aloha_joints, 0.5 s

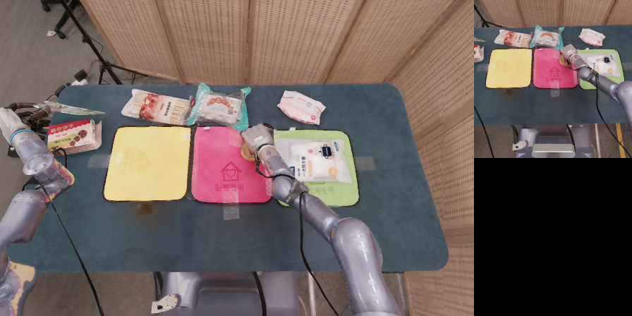R joints 74 -106 24 -34 -25 14 -60, 573 -78 20, -17 34 -93, 89 46 1, 96, tips -44 66 134, -52 152 134, -59 80 103, -62 71 73, -74 69 56. L joints -47 -88 -63 -35 0 45 29, 617 555 211, 94 -18 -30, 18 98 -2, 30, tips 1 86 125, 18 114 148, 30 78 108, 41 74 87, 54 72 71. Camera 224 -23 829, 36 0 -93, 2 -100 1
[-0.813, -1.535, -1.099, -0.616, 0.005, 0.793, 0.514, 0.29, 0.001, 0.086, 0.125, 0.018, 0.114, 0.148, 0.030, 0.078, 0.108, 0.041, 0.074, 0.087, 0.054, 0.072, 0.071, 1.297, -1.851, 0.422, -0.601, -0.430, 0.238, -1.044, 0.94, -0.044, 0.066, 0.134, -0.052, 0.152, 0.134, -0.059, 0.080, 0.103, -0.062, 0.071, 0.073, -0.074, 0.069, 0.056]

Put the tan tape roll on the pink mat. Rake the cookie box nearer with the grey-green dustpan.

[-0.885, -1.609, -1.089, -0.421, 0.013, 0.694, 0.542, 0.00, 0.001, 0.086, 0.125, 0.018, 0.114, 0.148, 0.030, 0.078, 0.108, 0.041, 0.074, 0.087, 0.054, 0.072, 0.071, 1.330, -1.749, 0.323, -0.745, -0.256, 0.293, -1.093, 1.00, -0.044, 0.066, 0.134, -0.052, 0.152, 0.134, -0.059, 0.080, 0.103, -0.062, 0.071, 0.073, -0.074, 0.069, 0.056]
